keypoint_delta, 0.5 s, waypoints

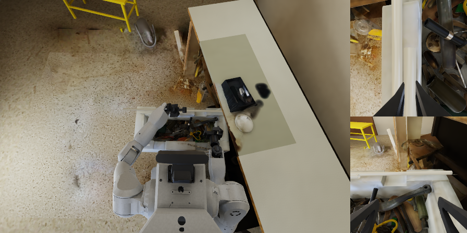R 286 1213 360, 1 38 92, 100 0 -2, 89. L 38 1315 520, 42 89 17, -2 20 -98, 15. Camera 1611, 1 94 35, 100 -1 0

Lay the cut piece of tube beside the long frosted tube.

L500508499500499508500502493
